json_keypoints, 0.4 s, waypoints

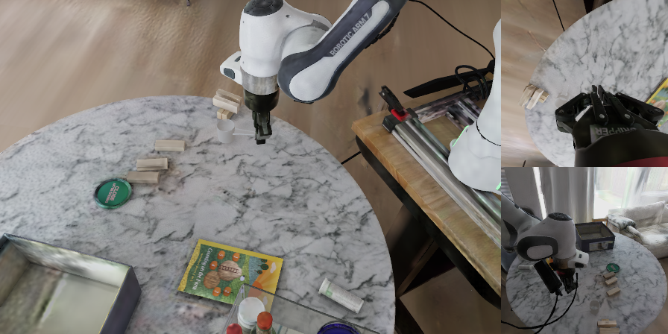R 467 -255 103, -1 0 -100, 29 96 0, 12. Camera 801 377 871, -28 -57 -78, -90 43 0
{"arm": {"points": [468.7, -255.2, 222.6, 462.7, -270.5, 102.7, 471.8, -240.3, 102.5]}}

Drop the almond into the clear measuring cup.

{"arm": {"points": [495.8, -340.5, 219.8, 491.7, -350.7, 99.9, 496.0, -330.9, 99.8]}}
